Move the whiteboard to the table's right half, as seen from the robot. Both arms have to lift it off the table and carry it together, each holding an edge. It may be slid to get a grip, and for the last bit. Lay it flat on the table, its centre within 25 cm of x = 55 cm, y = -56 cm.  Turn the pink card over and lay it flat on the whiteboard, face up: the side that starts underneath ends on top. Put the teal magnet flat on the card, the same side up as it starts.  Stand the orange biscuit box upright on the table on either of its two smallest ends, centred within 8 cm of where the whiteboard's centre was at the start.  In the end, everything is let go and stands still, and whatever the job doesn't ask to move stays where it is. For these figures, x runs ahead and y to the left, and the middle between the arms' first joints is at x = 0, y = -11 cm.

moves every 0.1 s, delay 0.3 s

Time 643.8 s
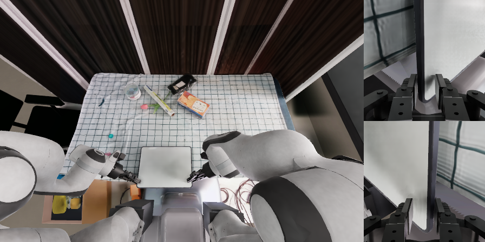C567 R509706255432563463568573500023e550554241 L439707253570563465567426502020e413555240

R539473513 L547470518
R538481512 L545479515
R538487514 L546485515500498498490
R540489515 L548488516500497498490
R527493513 L535491515
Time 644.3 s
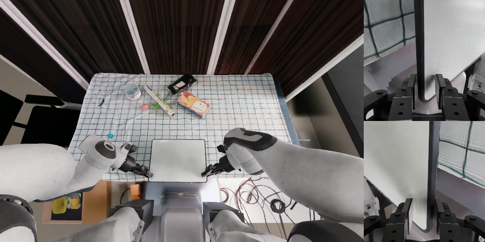C567 R527693261432564465568573501023e556548226 L458693260569564465568427500020e426548227

R528495514499500503490 L536492517
R531498515499500503490 L538493519
R538499517499500504490 L546494520
R531501514499500504490 L539495519
R534503515499501505490 L542496520
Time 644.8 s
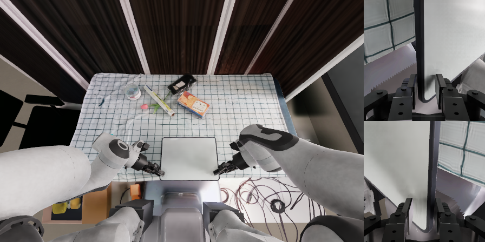C567 R542690264433566465569572502023e560548225 L472691262569564466568426500020e430547224

R536504515499501505490 L544497520
R542504517499500504490 L550498521
R535505515500500504490 L542499520499500497490
R537505516500501504490 L545500521498500497490
R540506516500501504490 L548501521498500496490
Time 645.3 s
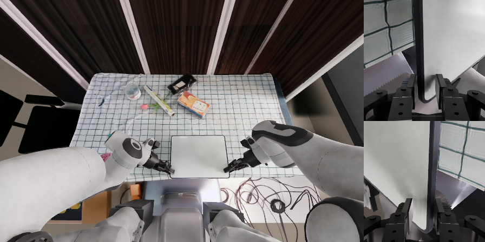C567 R555688267433565464569572501023e564549228 L485690264569565468569428500020e434547224

R546506517500500504490 L554502522498500496490
R538506515501500504490 L546502520499500496490
R540506516501500504490 L548502521499500496490
R541507516501500504490 L549502521499500496490
R546506517501500503490 L554502521499500496490
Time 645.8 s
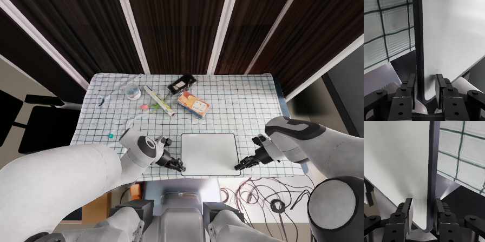C567 R569688270433565464569572501023e568552233 L499689267568565467569428500020e437548227

R538506515501500503490 L546502520499500496490
R541507515501501504490 L548503520499500496490
R543508516501501504490 L550504521499500496490
R547509517501500504490 L555505522499500496490
R549516520501500503490 L557512525499500496490
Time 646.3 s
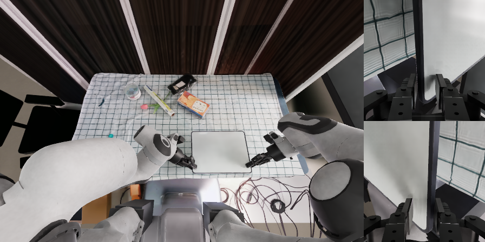C567 R582688273433565464569572501023e573555238 L513689271568566468569428500020e440551233

R549523522501500503490 L557519527499500496490
R541525521501501503490 L549521526498500496490
R534531521500500504490 L541527526498500496490
R526533520500500504490 L534530525498500496490
R520532519501500503490 L528529525498500496490
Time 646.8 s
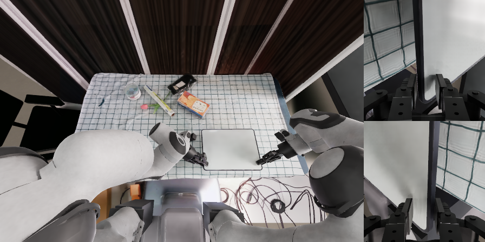C567 R597690277433565464569572501023e580561244 L528691275568566468570428500020e443555241

R515529518501501503490 L523526524499501496490
R511525516502501504490 L518523524500501496490
R508522514503502504490 L515520523501501496490
R505520513503502504490 L513517523502502496490
R504519513504502504490 L511515522502502496490
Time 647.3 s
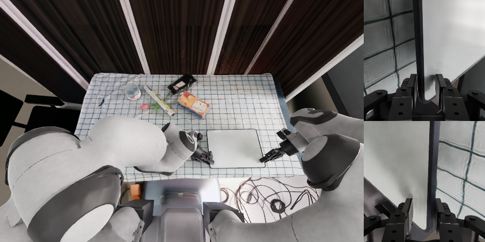C567 R606699281433564462569572500023e585570252 L536699277569565467569428503020e447563253

R503519512504502504490 L510515522503502496490
R501516512504502504490 L509513522503502497490
R501517511504502504490 L508513521503502497490
R500518510504502504490 L508514520503502497490
R500517510505502504490 L507513520503502496490
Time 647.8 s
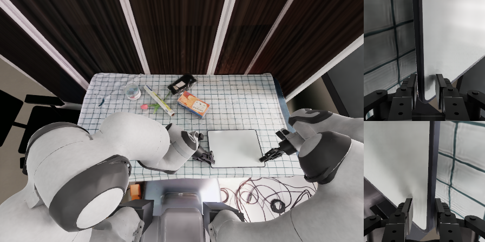C567 R608703282433564461569572499023e587573255 L538704278569564466569428504020e448567257

R499515510505502504490 L507512520503502496490
R500513510505502504490 L507510520503502496490
R500511510505502504490 L507508520503502496490
R500510510505502504490 L507507520503502496490
R500510510505502504490 L507506519503502497490
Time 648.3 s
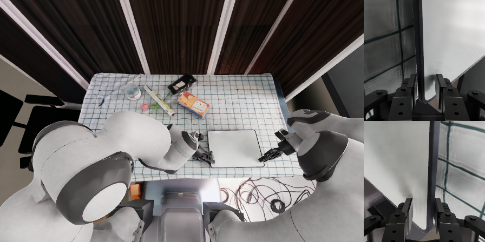C567 R608705282433563461569572499023e588575256 L538706279569564466569428504020e449568259

R499509508504501503490 L507506517502501497490
R499507505502501503490 L507504512
R498504502 L506502507
R497500500 L505499504
R496498499 L504496502
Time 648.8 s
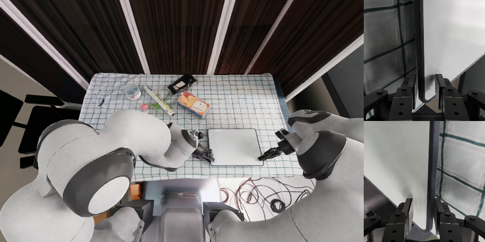C567 R608707284432564464568573501023e589577257 L538707282570564467568427501020e449570260

R496497499 L504496502
R495497499 L504496502
R495497499 L504496502
R495497499 L504496502
R495497499 L504496502
R495497499 L504496502
R495497499 L504496502
R495497499 L504496502
R497497499499499501514 L503496502500500499514
R498496499499499501512 L502496502500500499512
R502496499499499501512 L498495502500500499512
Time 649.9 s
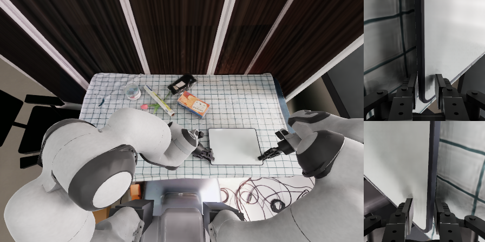C567 R609708285431563465567574501022e590578258 L539708283570563467567426501019e449572262

R508497499500500500506 L492496502
R518498498 L481499500
R526497497 L473500499
R530489497 L466494498500500501500
R533482497 L459488496501501502500
